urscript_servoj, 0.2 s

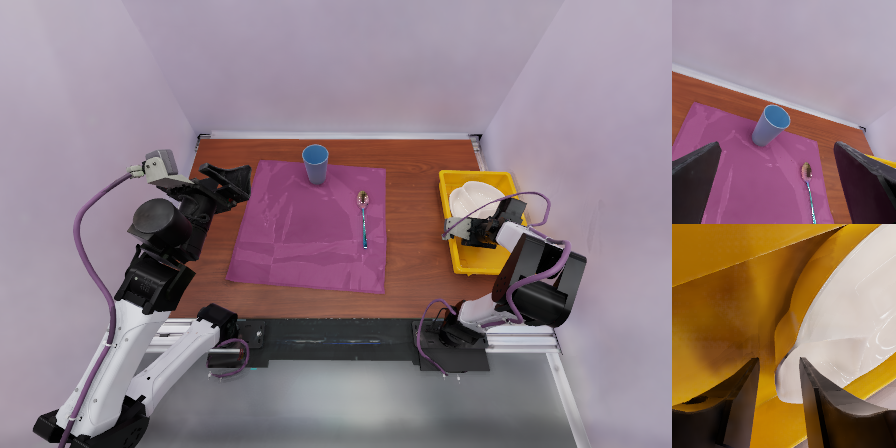R joints -27 86 40 -16 -10 -108, 301 -463 33, 47 -5 -88, 87 -12 47, 31. L joints -23 37 53 -15 -18 -29, 265 233 381, 100 -9 1, -8 -87 49, 87. Camera -110 11 853, 48 -1 -88, 0 -100 0
servoj([-0.4761, 1.5091, 0.6962, -0.2837, -0.1800, -1.8773]) # right
rq_move(164) # right
servoj([-0.4024, 0.6403, 0.9209, -0.2643, -0.3065, -0.5034]) # left
rq_move(2) # left

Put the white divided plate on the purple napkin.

servoj([-0.4681, 1.5292, 0.6983, -0.2594, -0.1586, -1.8502]) # right
rq_move(167) # right
